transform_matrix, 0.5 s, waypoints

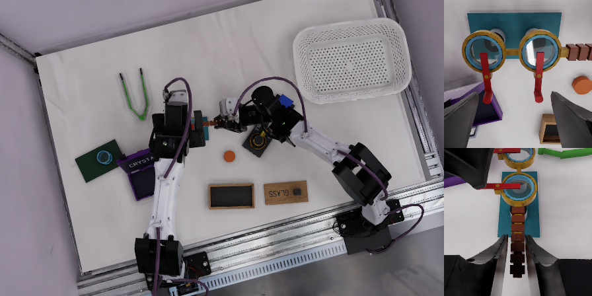R 399 73 99, 16 94 -31, 98 -18 -3, 15. L 381 182 122, 35 -7 -93, -18 -98 1, 81. Camera 219 108 1322, 8 -2 -100, -26 -97 0
right matrix: 0.082 0.984 0.160 0.399 0.303 -0.178 0.936 0.073 0.949 -0.029 -0.313 0.099; gripper: 0.015
left matrix: 0.920 -0.177 0.349 0.381 -0.161 -0.984 -0.074 0.182 0.357 0.012 -0.934 0.122; gripper: 0.081

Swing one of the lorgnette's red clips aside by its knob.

right matrix: 0.078 0.984 0.162 0.399 0.302 -0.178 0.937 0.074 0.950 -0.024 -0.311 0.100; gripper: 0.000
left matrix: 0.931 -0.179 0.319 0.378 -0.165 -0.984 -0.069 0.183 0.326 0.012 -0.945 0.110; gripper: 0.043
